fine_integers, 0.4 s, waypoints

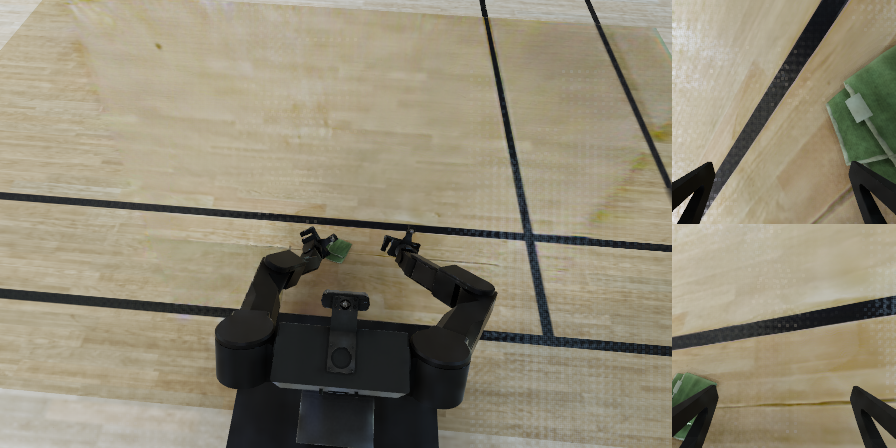R 550 -196 152, 76 14 -63, -4 -96 -27, 99. L 572 136 74, 79 0 -61, -51 -54 -66, 99. Camera -117 9 1459, 48 3 -88, 9 -100 1
54972,-19589,15169,-26403,2222,-12083,9915,57204,13613,7357,-21918,11909,-10796,9892

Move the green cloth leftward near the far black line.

54975,-19575,15177,-26397,2222,-12083,9915,56429,13186,6592,-22142,12036,-10725,9892
